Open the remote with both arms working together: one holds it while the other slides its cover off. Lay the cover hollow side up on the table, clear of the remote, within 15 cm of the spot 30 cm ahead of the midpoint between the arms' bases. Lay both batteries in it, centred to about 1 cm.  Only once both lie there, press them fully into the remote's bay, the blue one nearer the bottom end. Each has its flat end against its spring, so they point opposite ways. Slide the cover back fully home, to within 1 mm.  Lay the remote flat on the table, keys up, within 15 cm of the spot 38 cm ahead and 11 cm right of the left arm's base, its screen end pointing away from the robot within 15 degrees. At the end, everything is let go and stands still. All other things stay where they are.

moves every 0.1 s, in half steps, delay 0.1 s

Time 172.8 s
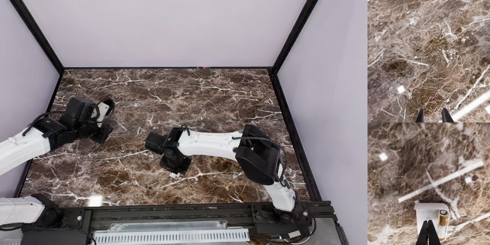C559 R497706317499600498590500456000 L435676350526582551589500454020

R494504499
R494504499
R494504499
R498504498
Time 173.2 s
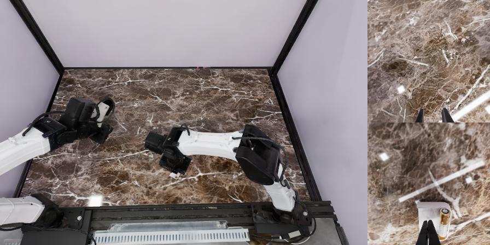C559 R496705318498600499590501456000 L435676350526582551589500454020

R504510497
R507506496497500495500
R507500496497500495500
R505492497
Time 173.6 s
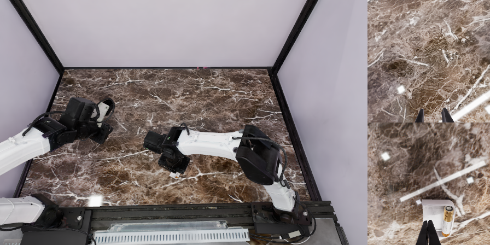C559 R496705318499600499590501456000 L435676350526582551589500454020

R504486497
R505482503492502502500
R505480507487502505500
R507490515479504508500
